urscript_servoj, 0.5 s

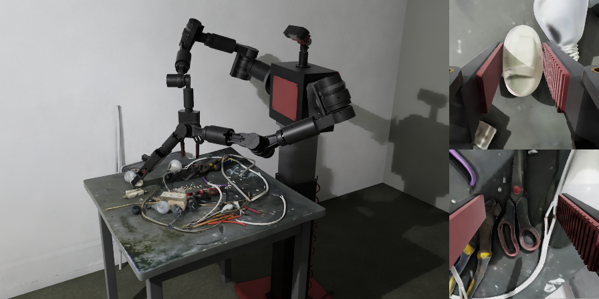R joints 18 62 -20 -78 115 66 16, 421 -156 105, 0 1 -100, 80 -61 0, 64. L joints 17 108 -62 -30 -21 48 -16, 686 -104 38, 50 -45 -74, -67 -74 0, 34. Camera 939 1739 850, -32 -88 -34, -94 34 0
servoj([0.3179, 1.0888, -0.3572, -1.3681, 1.9987, 1.1572, 0.2752]) # right
rq_move(64) # right
servoj([0.2919, 1.8795, -1.0851, -0.5247, -0.3716, 0.8315, -0.2860]) # left
rq_move(153) # left

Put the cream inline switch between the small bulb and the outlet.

rq_move(58) # right
servoj([0.2891, 1.8685, -1.0209, -0.5029, -0.4173, 0.8006, -0.3115]) # left
rq_move(172) # left
